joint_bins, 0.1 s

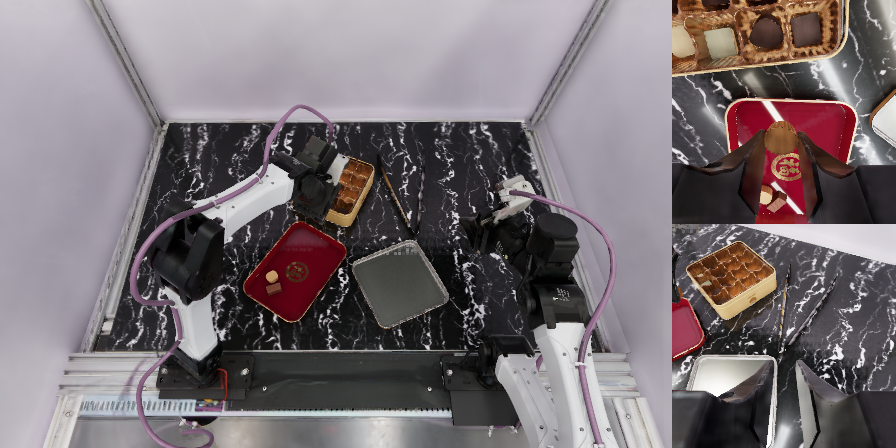R joints -1 32 37 -20 -25 -6, 248 -238 247, 88 41 -25, 43 -90 0, 22. L joints -35 107 84 -43 -1 -5, 345 73 102, 36 -21 -91, -49 -87 1, 27. Camera -186 22 938, 52 0 -86, 1 -100 0

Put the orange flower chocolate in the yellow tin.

128 128 128 128 128 128 64 127 139 143 125 127 126 60
